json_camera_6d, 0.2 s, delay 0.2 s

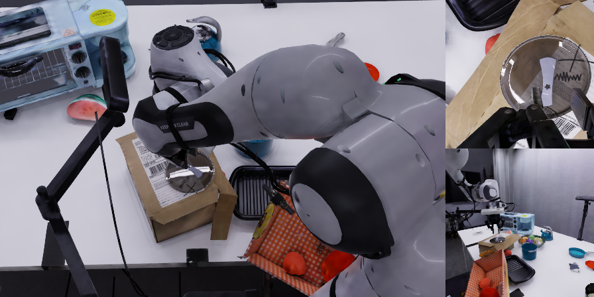R -75 19 1116, 1 58 81, -52 70 -49, 35. Camera 1095, 0 -59 -80
{"arm": {"position": [-0.075, 0.019, 1.116], "rotation": [0.854, 0.416, -0.314, -0.521, 0.697, -0.493], "gripper": 0.035}}

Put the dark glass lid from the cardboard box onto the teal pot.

{"arm": {"position": [-0.075, 0.030, 1.136], "rotation": [0.850, 0.422, -0.315, -0.526, 0.710, -0.469], "gripper": 0.034}}
